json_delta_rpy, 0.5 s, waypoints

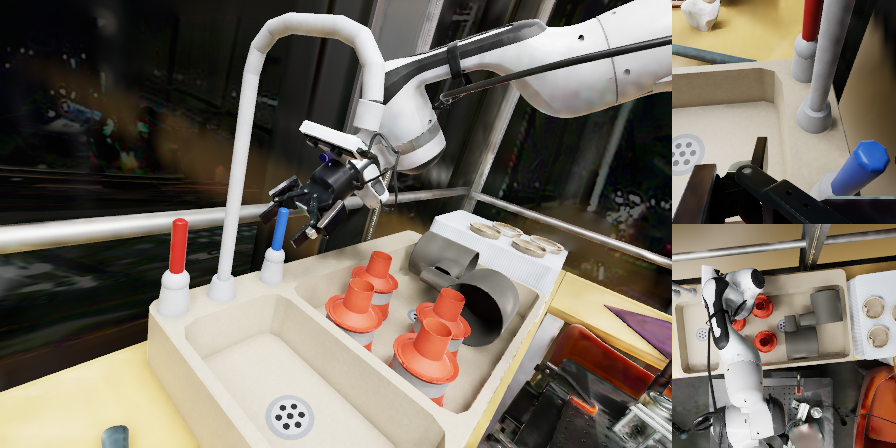R 725 268 204, -1 77 -64, 100 1 0, 91. Camera 313 576 428, 64 -69 -34, -66 -72 23

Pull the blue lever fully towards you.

{"arm": {"position": {"x": -42.0, "y": -4.8, "z": -4.4}, "rotation": {"roll": 0.5, "pitch": -5.6, "yaw": 0.3}}}
